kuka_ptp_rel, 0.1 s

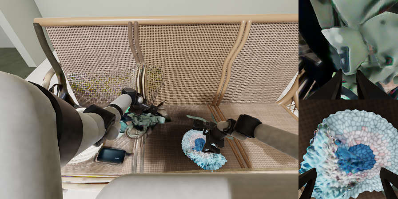R joints -7 61 -36 -119 -6 39 -46, 405 -194 66, 8 29 -95, 96 -28 0, 89. L joints -29 1 -20 -43 -76 -8 -59, 605 125 29, 13 -2 -99, -92 37 -13, 19. Torso joints 256. Base. Camera 64 57 697, 70 1 -71, 1 -100 -1

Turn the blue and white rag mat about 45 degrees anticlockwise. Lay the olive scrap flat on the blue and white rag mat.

R: GRIP(89.4)
L: PTP_REL {A1 0.01, A2 1.70, A3 -2.17, A4 -3.86, A5 3.38, A6 4.42, A7 -1.63}
L: GRIP(30.6)
